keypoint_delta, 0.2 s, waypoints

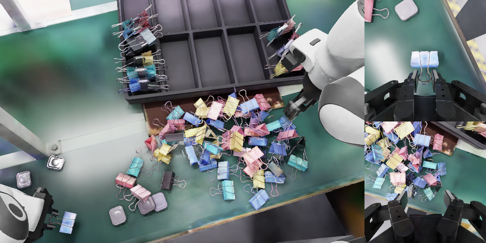R 277 681 309, 0 100 0, 81 0 58, 60. L -335 852 75, 22 98 -4, -18 0 -98, 22. Camera 936, 0 93 37, 100 0 0

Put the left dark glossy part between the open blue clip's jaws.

R488503494505501502497500497 L493502501513498522505498478
